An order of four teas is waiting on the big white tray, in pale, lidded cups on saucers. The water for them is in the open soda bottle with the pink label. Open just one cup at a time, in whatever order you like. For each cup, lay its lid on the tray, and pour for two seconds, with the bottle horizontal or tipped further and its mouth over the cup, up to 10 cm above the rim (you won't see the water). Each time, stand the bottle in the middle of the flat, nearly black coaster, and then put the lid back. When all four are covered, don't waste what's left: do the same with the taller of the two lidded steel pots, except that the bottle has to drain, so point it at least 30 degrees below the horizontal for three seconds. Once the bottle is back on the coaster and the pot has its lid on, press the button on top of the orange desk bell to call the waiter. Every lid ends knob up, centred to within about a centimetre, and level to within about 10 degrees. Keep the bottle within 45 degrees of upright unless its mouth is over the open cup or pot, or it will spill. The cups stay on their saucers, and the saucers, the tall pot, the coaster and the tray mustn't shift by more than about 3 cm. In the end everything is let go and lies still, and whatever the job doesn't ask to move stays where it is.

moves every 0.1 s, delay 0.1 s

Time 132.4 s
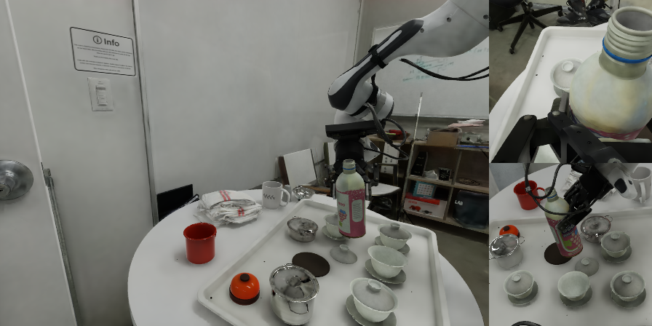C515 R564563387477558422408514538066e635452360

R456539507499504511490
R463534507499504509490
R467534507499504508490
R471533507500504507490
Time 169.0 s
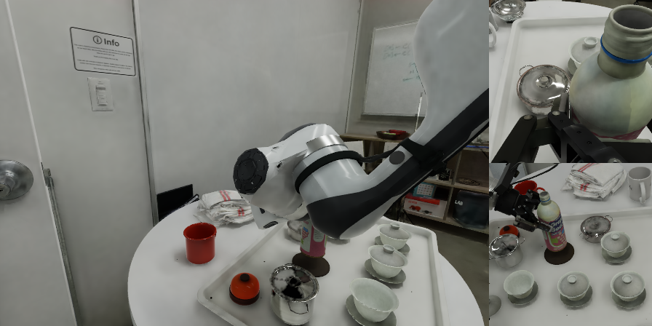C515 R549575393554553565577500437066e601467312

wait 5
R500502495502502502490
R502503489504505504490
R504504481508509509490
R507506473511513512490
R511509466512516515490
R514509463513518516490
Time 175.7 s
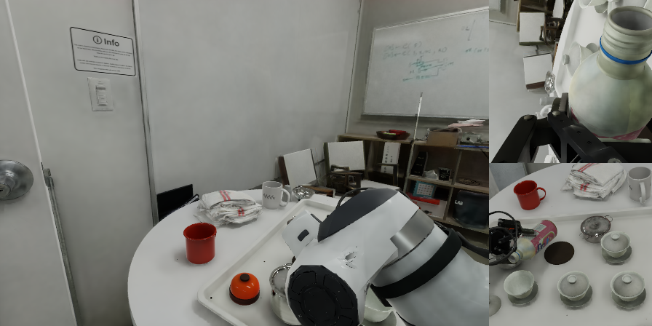C515 R556582372543538582506589455066e602468284

R507505484471502486490
R507503483472502485490
R506499485473501485490
R505495486474500485490
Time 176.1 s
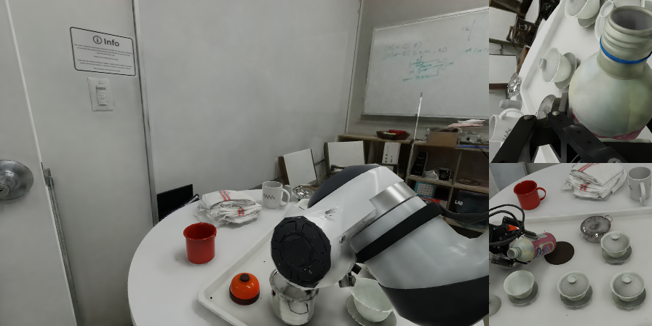C515 R558583370551549570519573435066e602464292

R499487495477496485490
R494480504479492484490
R489480514480489484490
R485483522481487484490
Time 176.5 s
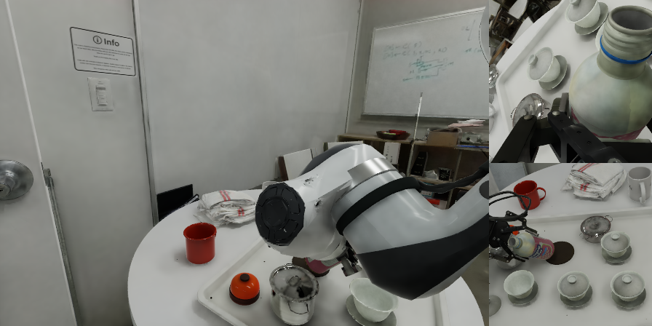C515 R558579371555553564533557425066e603462297

R483490529482485484490
R482496534483484484490
R481501536484483483490
R481506536485483483490
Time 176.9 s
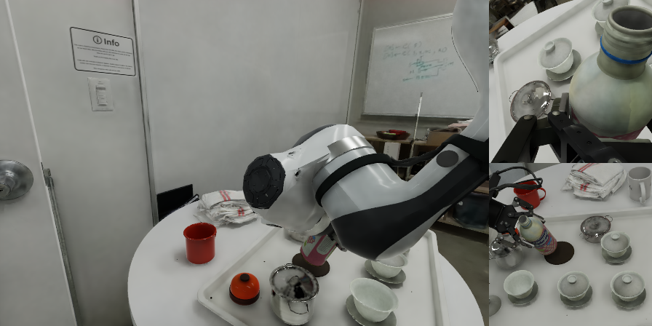C515 R554575380555555563552537423066e602462304

R484508525489487488490
R486511522490487488490
R487512519490487488490
R488510514491489490490
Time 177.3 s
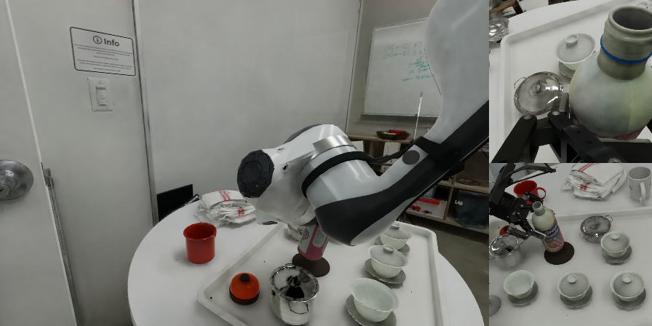C515 R551576389554554564566520427066e601465309

R490514510492490491490
R491515507493491493490
R492516505493492494490
R493516503495494496490
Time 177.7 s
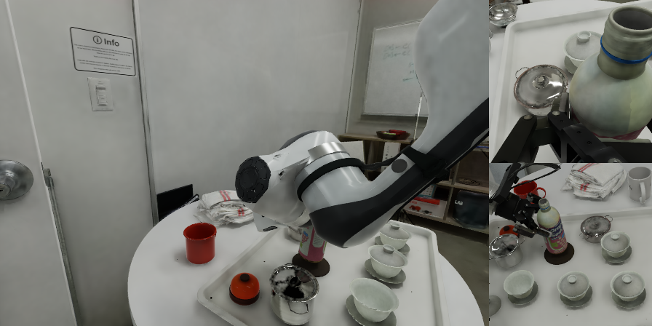C515 R550579392554553565574507433066e601469312

R493516502496495498490
R492515502497496499490
R492516501497496499490
R492516501497497500490
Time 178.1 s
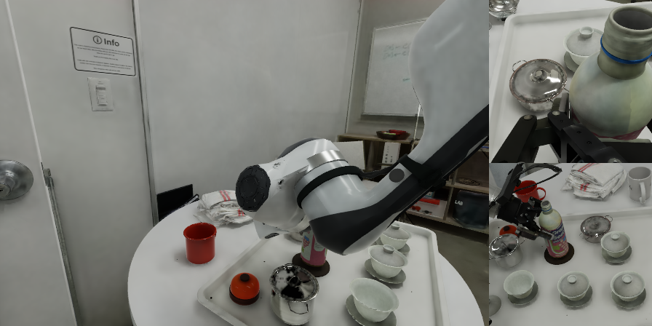C515 R550582392554553565576503435066e600471312

R492514502497497500490
R492511502498498501490
R492508502498498501490
R492507501498498502490
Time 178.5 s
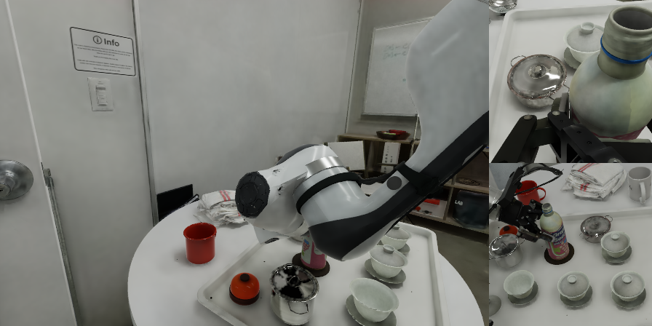C515 R550584393554553565576502435066e600472313

R492506500498498502490
R493506500498498502490
R494505500
R496504501
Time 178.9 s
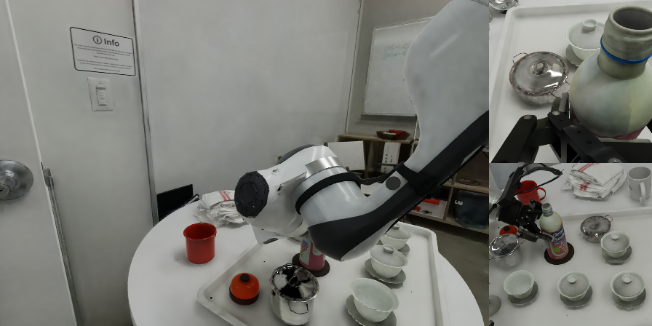C515 R549584392553554565577502436066e600473313

R497503501
R498503501
R498503501
R498503501
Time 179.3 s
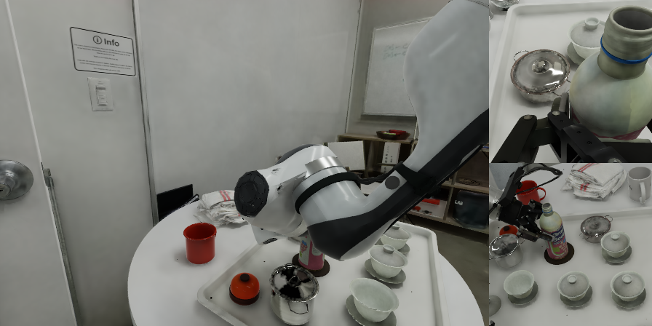C515 R549584393553554565577501437066e600473313

R498503501
R498503501
R498503501
R498503501
R498503501
R498503501
R498504501500500501518
R498504501500500501518
R498504501500500501518
R501502500500500500512
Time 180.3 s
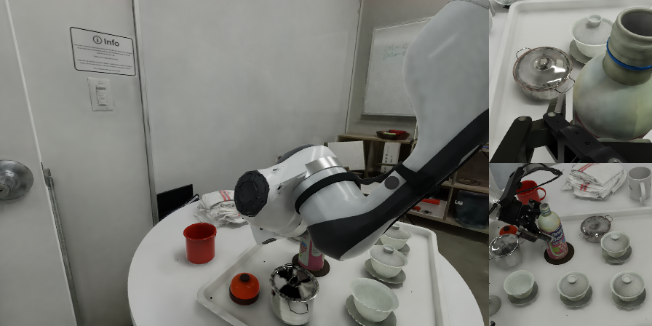C515 R548586393551556565578502437081e600473314

R498493491
R492485482
R487478470500502500500
R487473460499503500500
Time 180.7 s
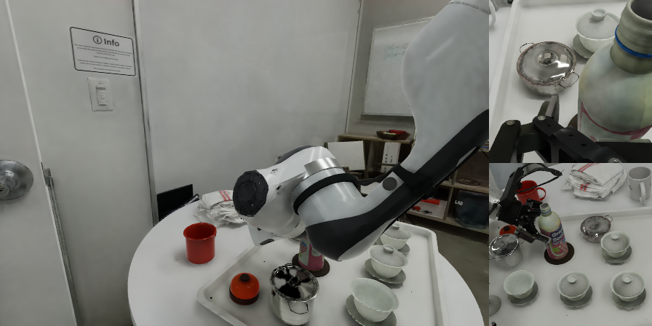C515 R546586392550557565578502438084e600473314

R493475465499504500500
R502480459496506504500
R511485454493509507500
R520490448490512511461
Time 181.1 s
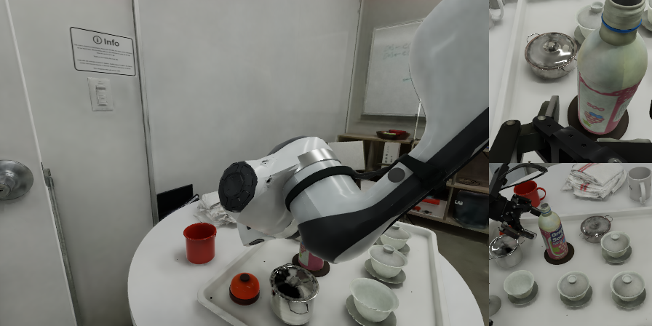C515 R540582382548560564577505437084e600470311

R526493443487513514461
R527493452489510512464
R530494451488510512474
R532496448487511514483
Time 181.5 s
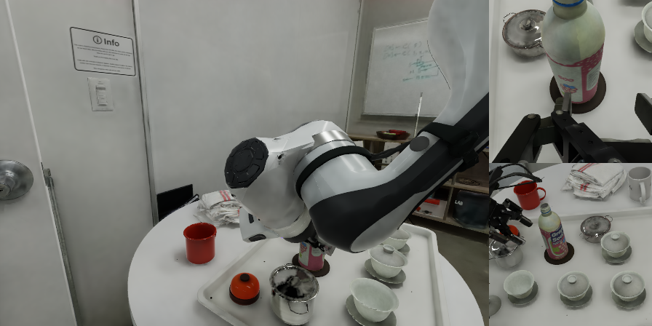C515 R541582372545571555571508430057e603462310

R531497455488510511493
R533498452487511513500
R533499450486512514500
R530498458488510511500
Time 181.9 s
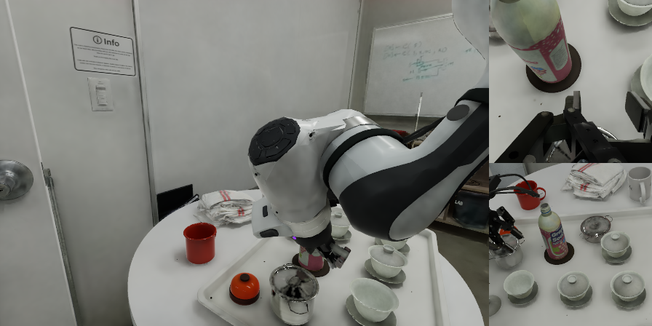C515 R544584361538581543565510424045e607453311

R532499456487511512500
R531502452486511514500
R529501460488510511500
R532503458488510512500
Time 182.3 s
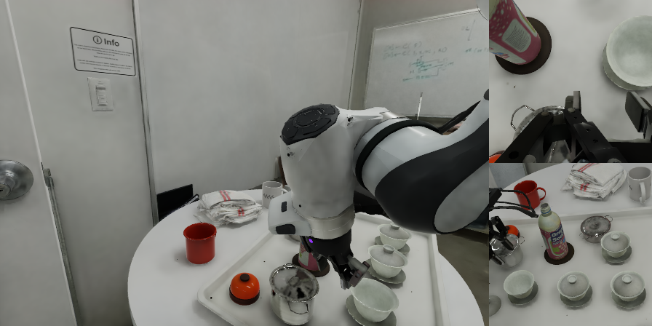C515 R546587350529591531557509418045e611446312

R532505456487511513500
R529503462489510511500
R531505460489510511500
R530506461489510512500
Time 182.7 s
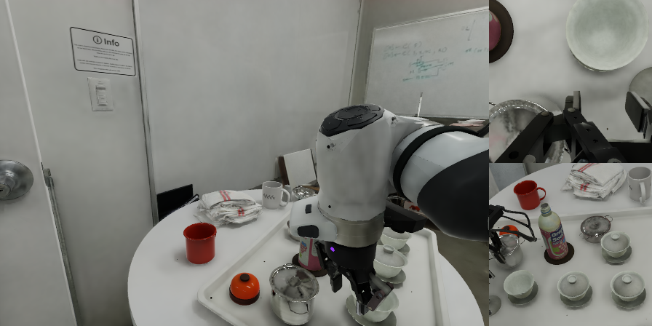C515 R549591340518596519549507413045e615441314

R529505464489509511500
R529506469491509509500
R527505474492508507500
R525505478493507505500
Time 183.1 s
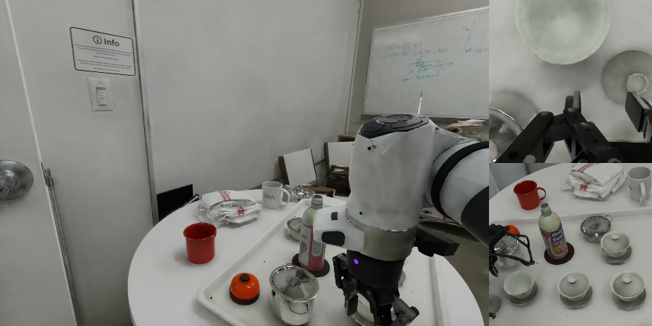C515 R553596330506600507542504409045e616439316

R523504481494506504500
R521502485496505503500
R519503488497504502500
R518504490497504501500
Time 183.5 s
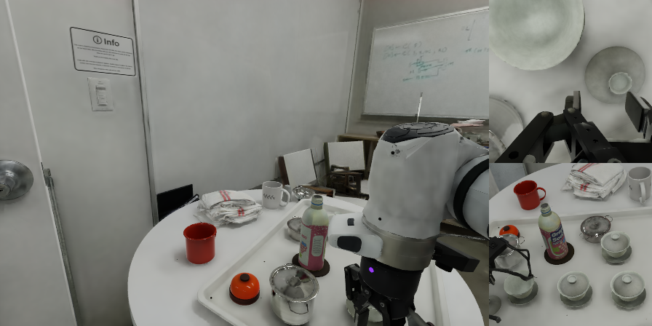C515 R555598326501600503539502408045e617440318

R518505490497503500500
R517507491497503500500
R517509492498503500500
R516507493498503499500
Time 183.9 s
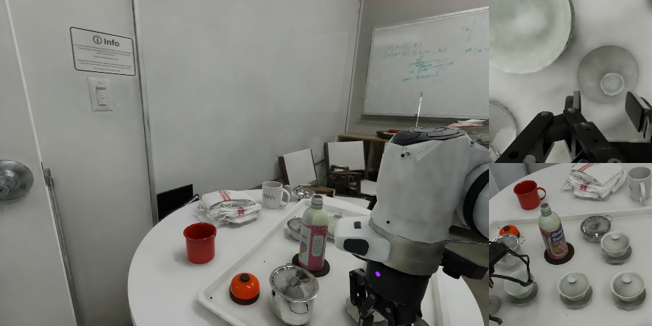C515 R555599325499600501537501407045e617440318

R516505494499502499500
R515503496
R514501497
R515501497499502498500
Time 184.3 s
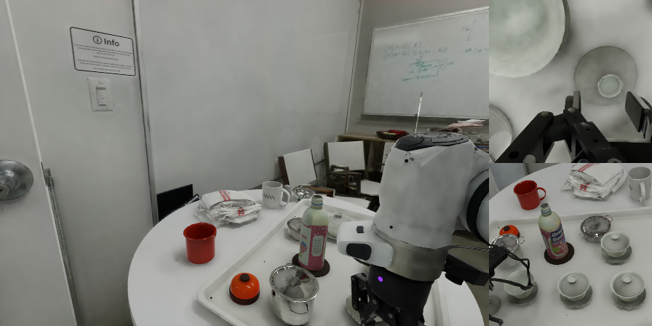C515 R555601324498600501537501407045e616441318

R515501497499502498500
R513500497
R509498498
R505497499
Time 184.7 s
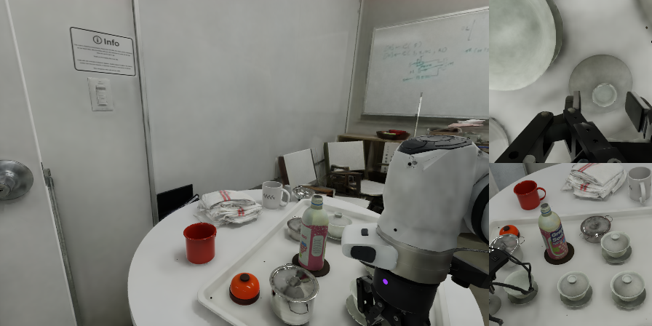C515 R559602323500600500535500406045e616441318

R502496500
R500495500
R500496500
R500497500
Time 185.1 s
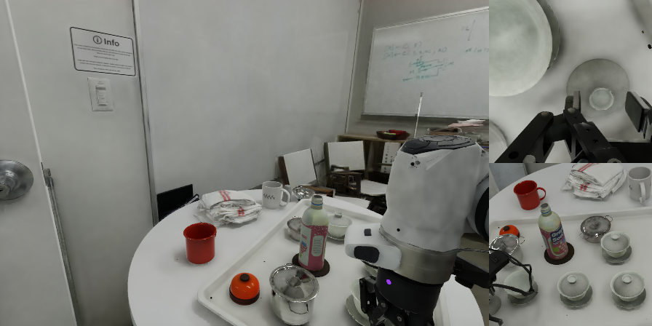C515 R559601323500600499535500406045e616440318

hold
hold
hold
hold
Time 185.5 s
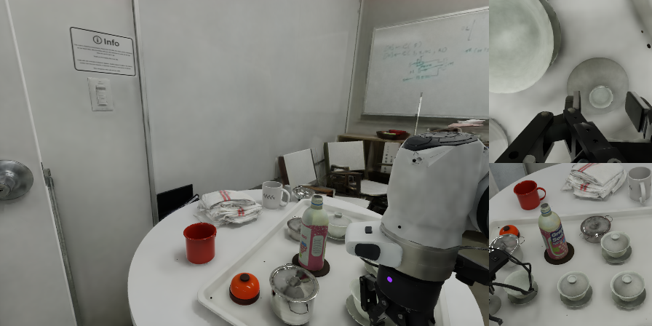C515 R559601323499600499536500407045e617440318

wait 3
R500504501
R499508502
R499511502
R499513502
R499512502
R497511502
R496509502
R495508503
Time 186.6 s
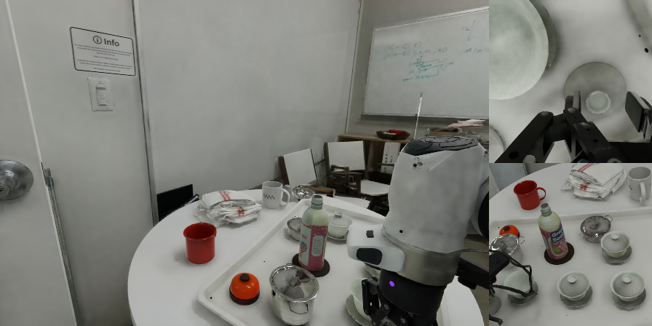C515 R560602323500600499536499407045e616440318

R494508503
R494508503
R494507502501500501460
R495506502501500501460
R496504501500500501460
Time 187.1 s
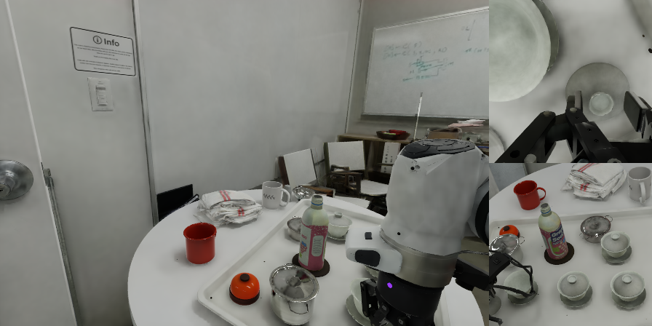C515 R560603323500600500536500407037e615441318

R498502500500500500467
R499500500500501500474
R500500500500501500474
R502499499500501500474
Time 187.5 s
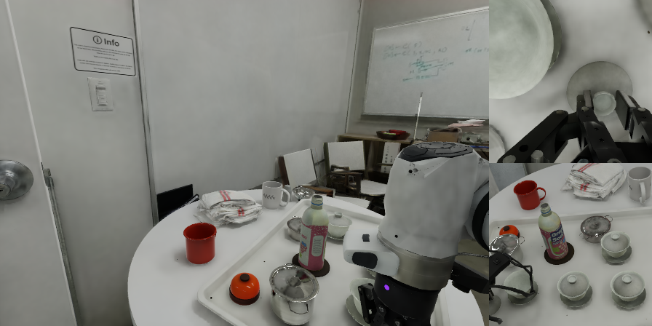C515 R559604324500600500536500407025e615441318

R502497499
R502489499
R501480500
R501465500
R502451499
R505455499
R510464497
R514475496
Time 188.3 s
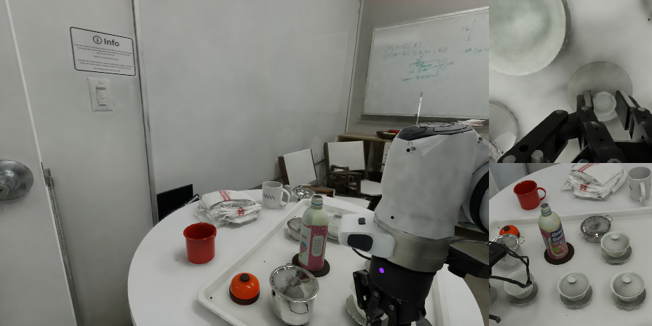C515 R555595324498600501535502406025e618438317

R516485496
R515489496499500497490
R511490497
R506491499
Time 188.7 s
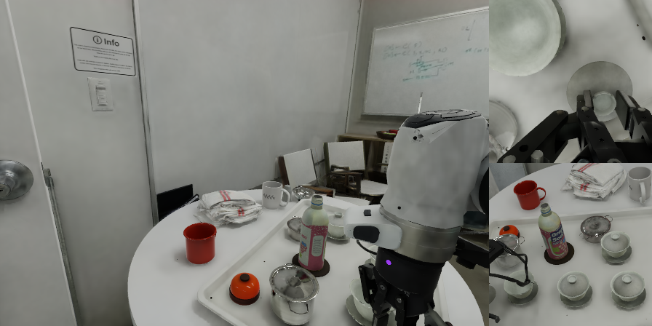C515 R558593323500600500535500406025e621434317

R503493500
R501497501
R499500501
R499502500
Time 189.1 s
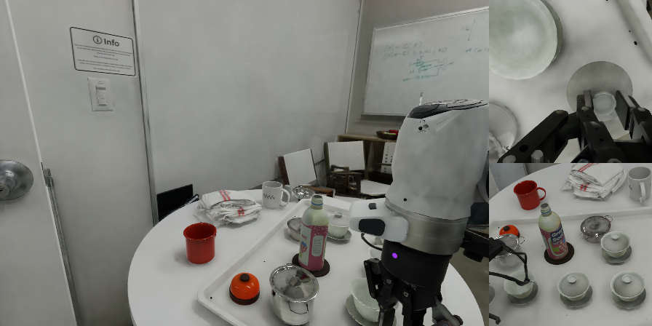C515 R560591323500600500535500406025e623432317

R498503500
R498503500
R498503500
R498503500
R498503500
R498503500
R498503500
R499493507500501500490
R501483514500503500490
R503465527500507501490
R506448537500510501490
R510446543500512501490
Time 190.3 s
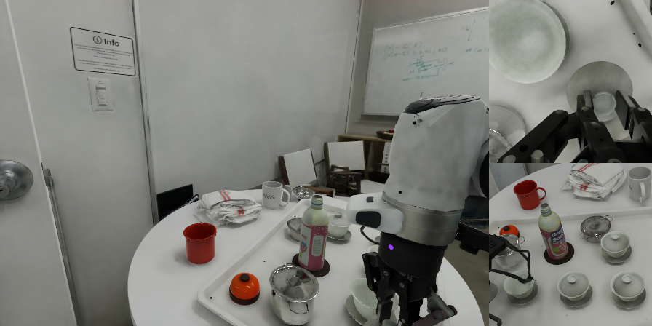C515 R559587329500600500531500405025e626430318

R515451543500512500490
R519474539499512500490
R521495536499512500490
R517505524499509500490
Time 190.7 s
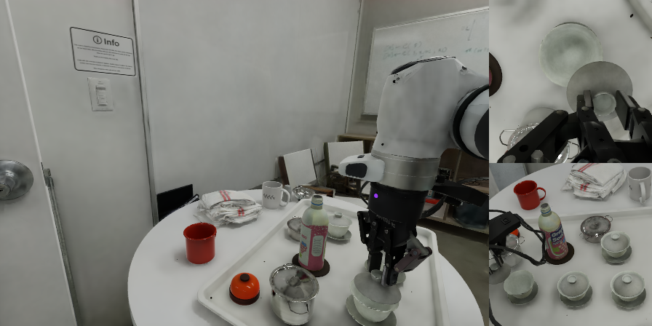C515 R561577341500600500520500402025e633425320

R513516517500507500490
R507521511500505501490
R503524509500504501490
R501524509501504502490
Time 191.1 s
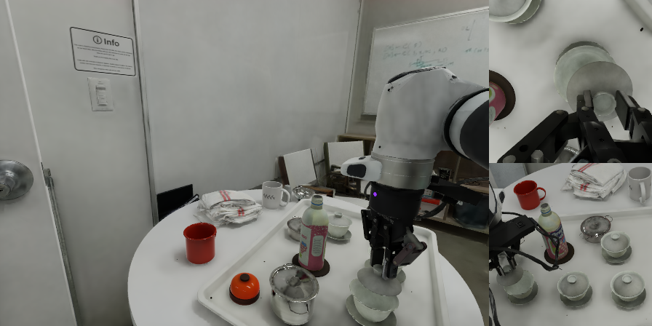C515 R566581347502600499514499401025e633426323

R500522510501504502490
R497515509501503502490
R495512508501503502490
R494510507501503502490
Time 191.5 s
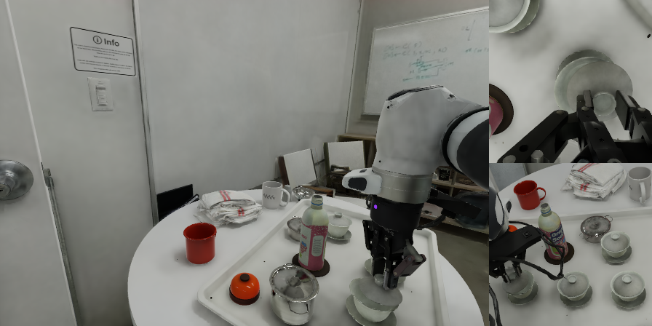C515 R568586348502600499513499401025e630429325

R493510507501503502490
R494511507501503502490
R494512507501503502490
R494511507501503502490
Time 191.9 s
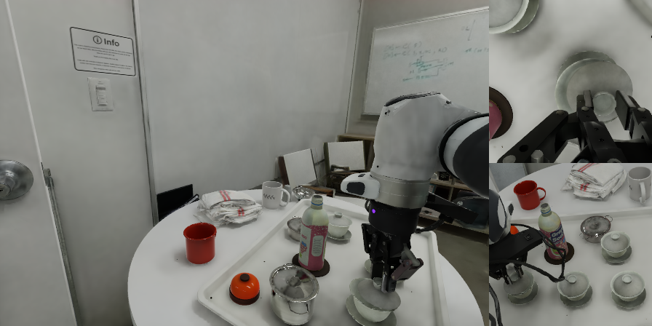C515 R567588348502600499512499401025e628431326

R494508506501502502490
R494505506501502502490
R494503506501502502490
R495502506501502502490
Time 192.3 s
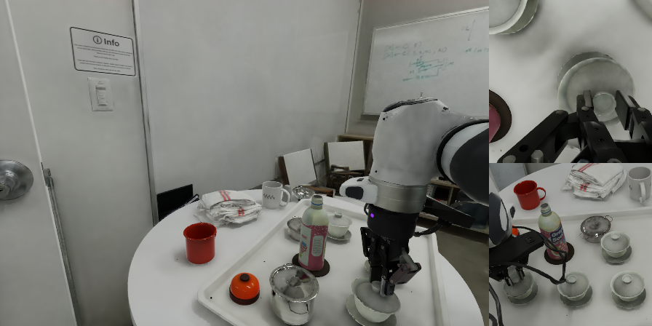C515 R567590348502600499512499401025e627432326

R495502505501502502490
R496502504
R497502503
R498501501
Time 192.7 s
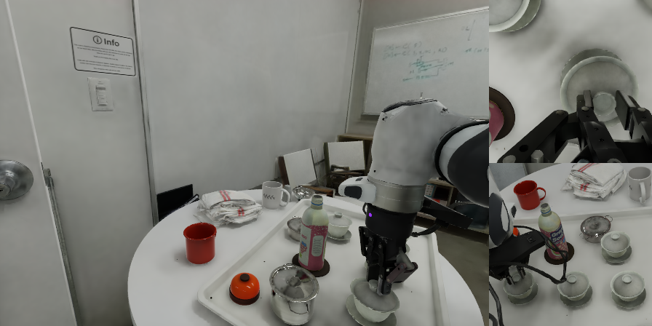C515 R566591349501600499511499401025e627432327

hold
hold
hold
R500501500500500500520
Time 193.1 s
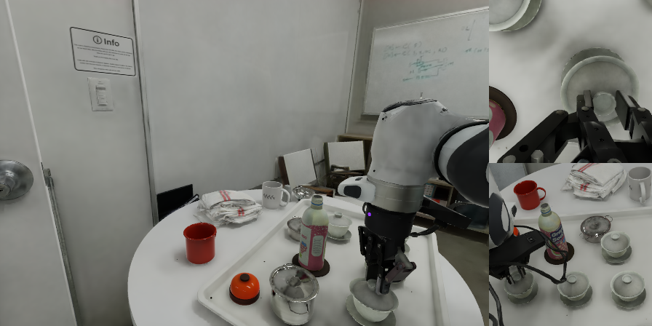C515 R566591350500600500510500401025e626433327

R500501500500500500520
R500501500500500500520
R501500500500500500513
R496489500
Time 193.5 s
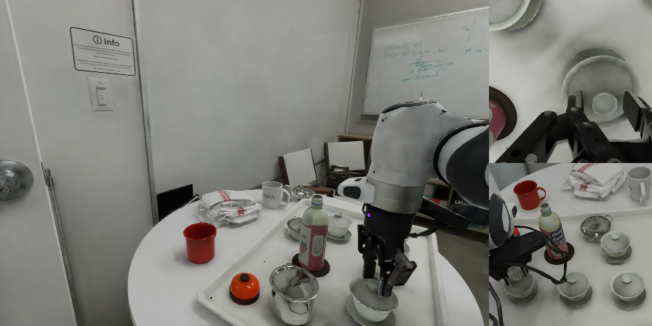C515 R566591350500600500510500400045e626433327

R491478501
R476466503500501500500
R465457504500502499500
R457458503500503498488
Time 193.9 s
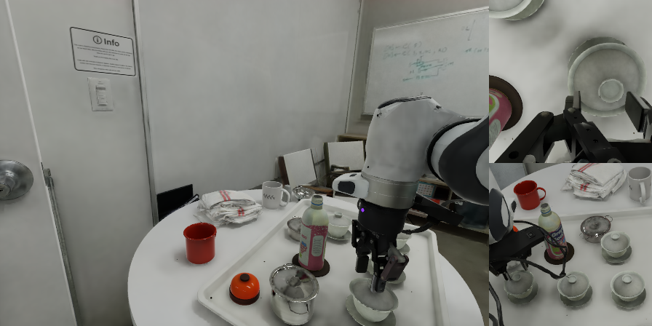C515 R560587352498600501509501400045e626432326

R455464502499503498488
R456473502499503498491
R471484501499503498500
R470495501499503497500
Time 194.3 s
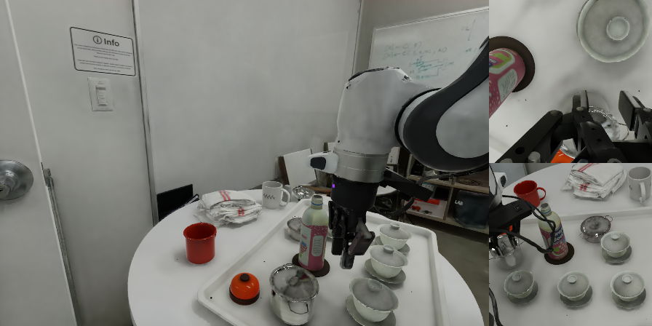C515 R546577353497600501506501400032e626432325

R467505502499503497500
R462509502499503497500
R470508502499502497500
R475512501499502497500
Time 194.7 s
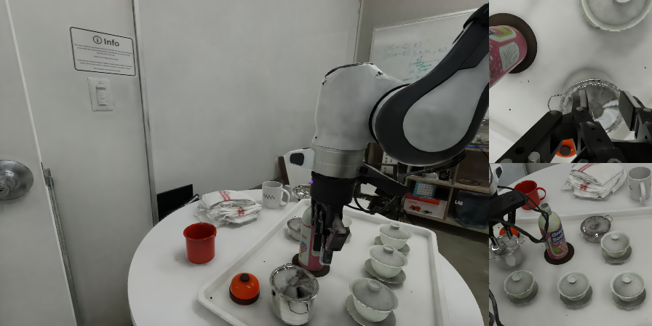C515 R538578354498600501503501400033e622436325

R480514501499502497500
R482514501499502497500
R484513500
R487510500
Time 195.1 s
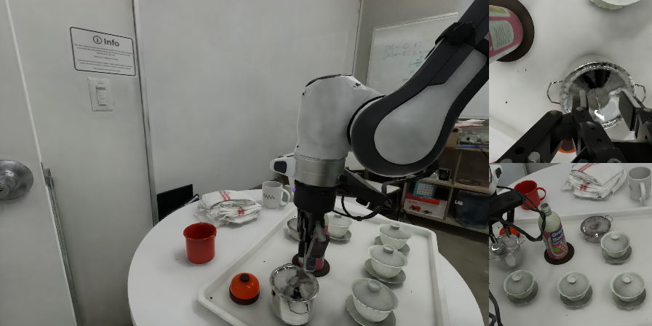C515 R531582354498600500501501400033e618442326

R492506500
R495504500
R497504500
R497504499
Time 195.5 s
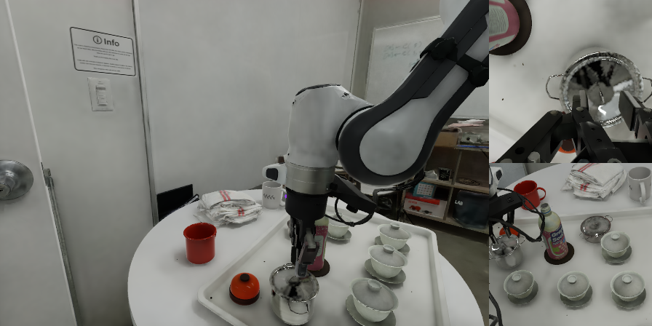C515 R528585355498600500501500400033e615445326

R497505499
R497506498
R499503498
hold
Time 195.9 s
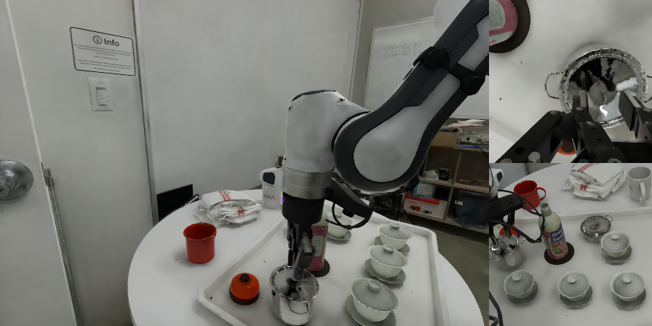C515 R527588355498600500501500400033e614447327

R501498499
R502497499
R502496499
R502496499
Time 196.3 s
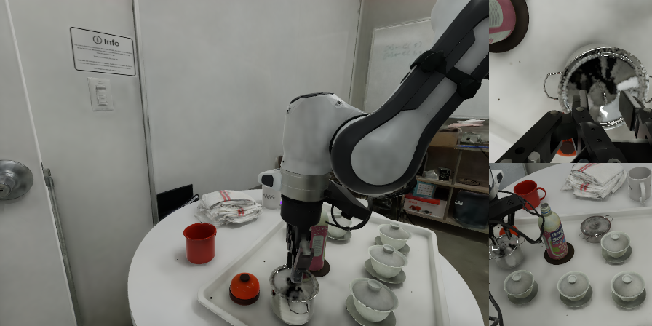C515 R526588355499600500501500400033e613448327

R502497499
R502498500
R502499500
R501499500
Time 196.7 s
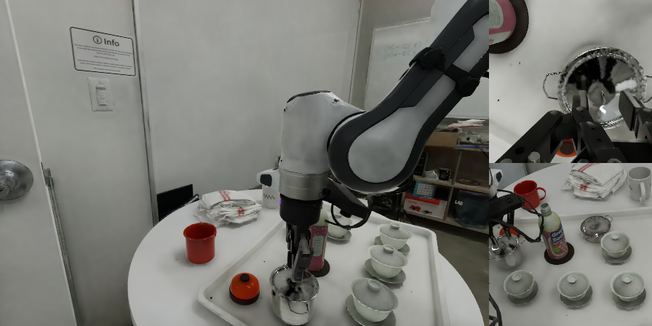C515 R527588354500600500501500400033e613448326

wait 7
R500502499
R499505498
R499508498
R499510498
R499510499
R499509500
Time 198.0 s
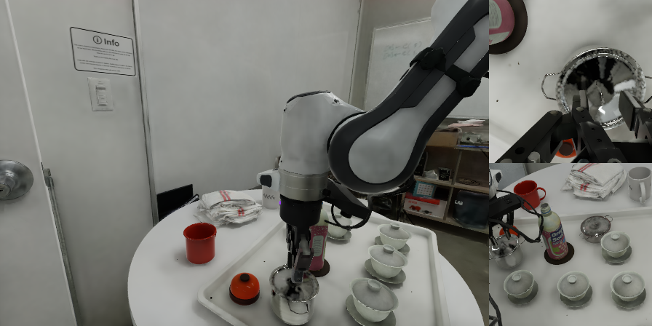C515 R527588354501600500501500400033e613448326

R499508500
R498507501
R498507501
R498506501
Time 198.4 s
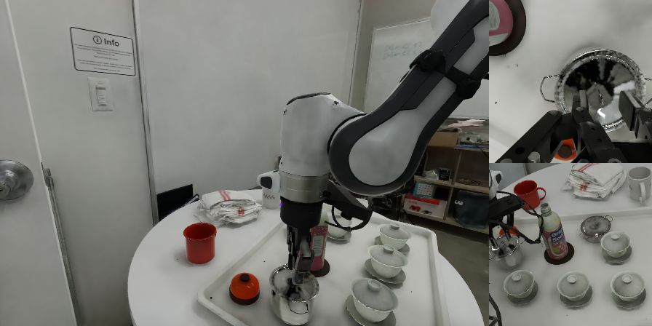C515 R527589354501600500501500400033e613449326

R497505501500501501466
R496503501500501502466
R497501501500500502469
R498500501500500501479
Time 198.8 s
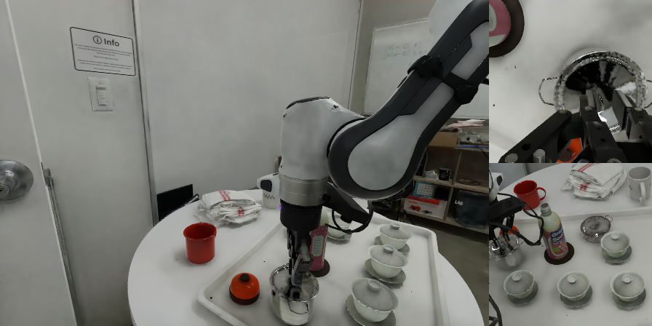C515 R527590354501600500500500400015e612450326

R500500501500500501488
hold
hold
hold
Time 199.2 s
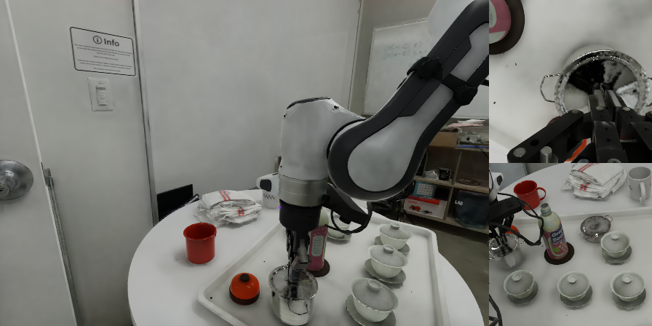C515 R526590354500600500500500400003e612450326

R502498500
R503497500
R502491500
R502485500
R502478499
R502472499
R504475498
R507481497
